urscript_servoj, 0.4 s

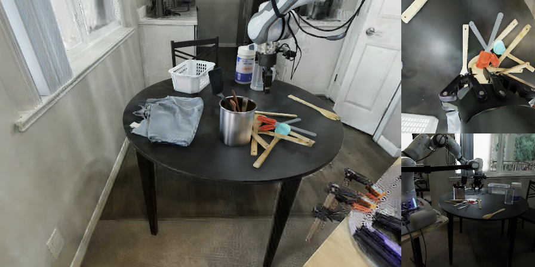R joints -1 46 -15 -87 9 125 -64, 653 -176 138, -14 -4 -99, -71 70 7, 36. Camera 70 647 551, 65 -51 -56, -61 -79 1
servoj([-0.0260, 0.8004, -0.2667, -1.5248, 0.1580, 2.1849, -1.1145])
rq_move(150)

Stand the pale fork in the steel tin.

servoj([0.0232, 1.0695, -0.3473, -1.2128, 0.0625, 2.0543, -0.9538])
rq_move(152)
